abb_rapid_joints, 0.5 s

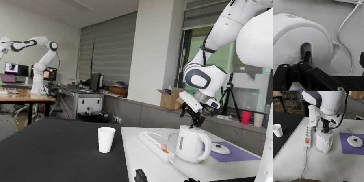R joints -48 29 39 -129 97 185 -37, 539 -148 176, 47 8 -88, 86 16 48, 88. Camera -154 377 364, 96 -29 -5, -28 -95 12
MoveAbsJ [-48.4,29.4,38.9,-129.0,97.2,184.9,-37.3], vmax, fine, tool0;
g_MoveTo 88.0;

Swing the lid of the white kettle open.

MoveAbsJ [-43.4,23.7,28.7,-130.4,122.8,171.8,-62.1], vmax, fine, tool0;
g_MoveTo 88.4;
